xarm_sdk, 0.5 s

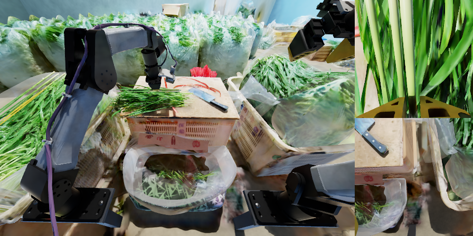R 270 -346 695, 47 1 -88, -1 -100 -2, 93. L 487 115 471, 16 -7 -98, -99 -3 -16, 7. Camera -78 6 801, 72 0 -69, 1 -100 1
right.set_servo_cartesian([270.4, -346.2, 694.9, -179.0, -28.3, -0.9])
right.set_gripper_position(850)
left.set_servo_cartesian([486.6, 115.4, 471.0, -170.6, -4.0, -89.0])
left.set_gripper_position(62)

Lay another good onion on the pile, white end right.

right.set_servo_cartesian([270.3, -346.1, 694.9, -179.0, -28.3, -0.9])
left.set_servo_cartesian([488.1, 108.4, 453.9, -171.1, -4.0, -89.5])
left.set_gripper_position(205)
